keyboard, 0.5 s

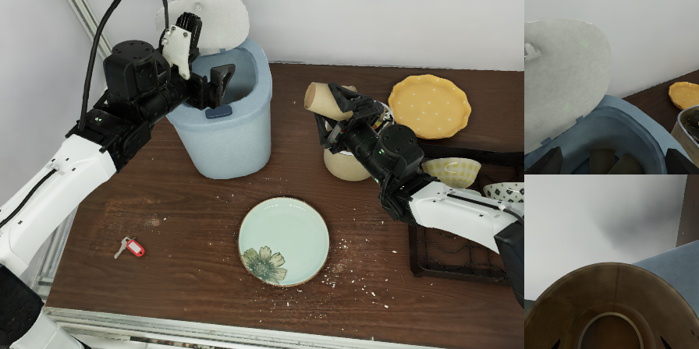R 83 634 486, -54 -6 84, -38 91 -18, 64. L -127 542 512, 52 30 80, 84 0 -55, 80. Camera 862, -6 89 46, 100 7 0

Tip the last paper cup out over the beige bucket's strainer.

R> a1 f1 x3
